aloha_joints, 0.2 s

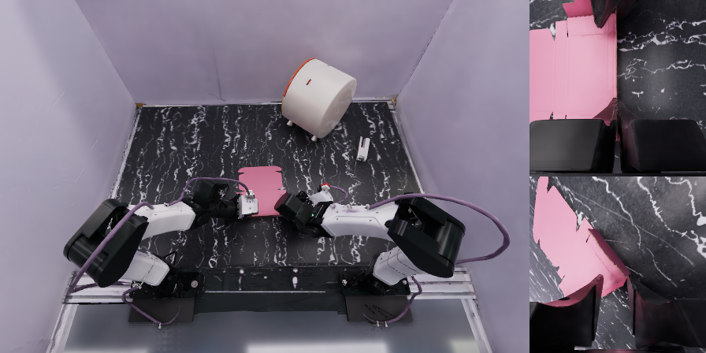R joints 57 89 37 -12 31 101, 227 -61 26, 64 5 -76, -58 -63 -53, 35. L joints -33 84 27 10 39 43, 210 70 30, 12 -81 -57, -99 -5 -14, 1. Camera -127 16 856, 51 0 -86, -1 -100 0
[-0.567, 1.470, 0.467, 0.171, 0.674, 0.754, 0.01, 0.995, 1.555, 0.652, -0.211, 0.533, 1.756, 0.38]

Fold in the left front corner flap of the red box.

[-0.575, 1.469, 0.470, 0.159, 0.670, 0.748, 0.00, 1.002, 1.546, 0.656, -0.188, 0.529, 1.768, 0.37]
